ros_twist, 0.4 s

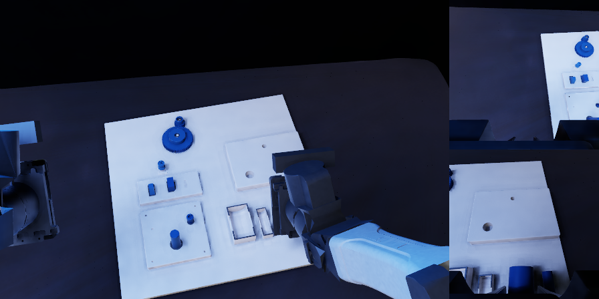R 391 -178 29, 75 -1 -67, -1 -100 0, 40. L 346 210 190, 63 1 -78, 2 -100 0, 23. Camera -3 3 823, 57 -9 -82, -15 -99 0

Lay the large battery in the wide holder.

right_twist: {linear: {x: 0.002, y: -0.006, z: 0.001}, angular: {x: 0.00, y: 0.00, z: 0.00}}
right_gripper: {position: 0.037}
left_twist: {linear: {x: 0.000, y: 0.000, z: 0.000}, angular: {x: 0.00, y: 0.00, z: 0.00}}
left_gripper: {position: 0.023}
